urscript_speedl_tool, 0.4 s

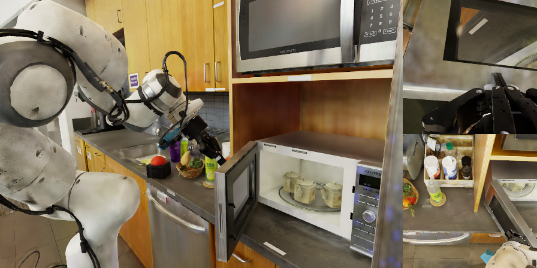R 58 236 750, 61 78 -15, 24 0 97, 0. Camera 504, -1 19 98, 100 4 0

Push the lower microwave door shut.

speedl(in_tool([-0.087, -0.020, 0.071, 0.00, -0.12, -0.02]), a=5)
rq_move(255)
